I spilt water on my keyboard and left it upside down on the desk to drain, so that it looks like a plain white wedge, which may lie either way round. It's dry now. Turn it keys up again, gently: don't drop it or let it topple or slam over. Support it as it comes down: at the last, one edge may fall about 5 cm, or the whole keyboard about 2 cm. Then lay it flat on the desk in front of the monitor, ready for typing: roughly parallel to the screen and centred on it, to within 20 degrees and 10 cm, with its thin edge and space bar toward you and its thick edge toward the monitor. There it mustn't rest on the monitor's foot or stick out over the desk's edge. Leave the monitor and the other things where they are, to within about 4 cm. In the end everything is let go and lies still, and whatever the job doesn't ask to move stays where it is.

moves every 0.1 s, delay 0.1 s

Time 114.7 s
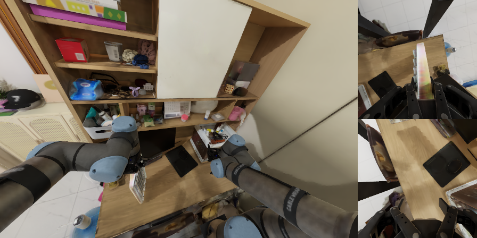C539 R579677340484599500504500600087 L462647315500600500402500482040

L499500501500470500490
L499500501500484500490
L499500501500492500490
L499500501500497500490
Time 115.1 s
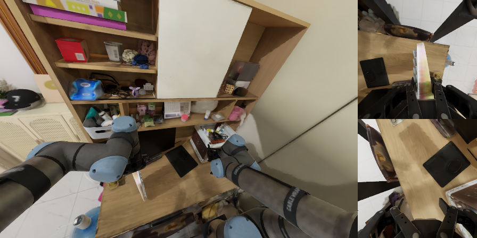C539 R579677340484599500504500600087 L462647315500600500413500451040

hold
hold
hold
hold
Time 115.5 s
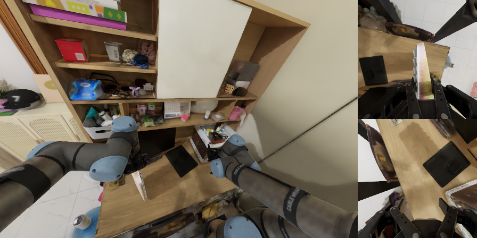C539 R579677340484599500504500600087 L462647315500600500414500448040

L501500501501502498490
L503500501502501496490
L506502503506501490490
L509504503508501486490
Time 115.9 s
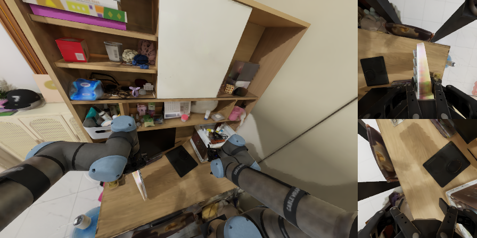C539 R579677340484599500504500600087 L462647316502600501413502450040

L511508505511500481490
L513512506513500478490
L511512506511500481490
L511515505511500482490
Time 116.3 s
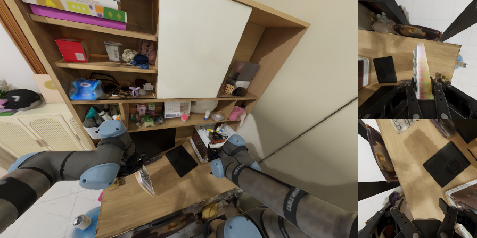C539 R579677340484599500504500600087 L464649317516598509414518452040

L510516505510500483490
L510519505510500483490
L509516504509500486490
L508517504508500487490
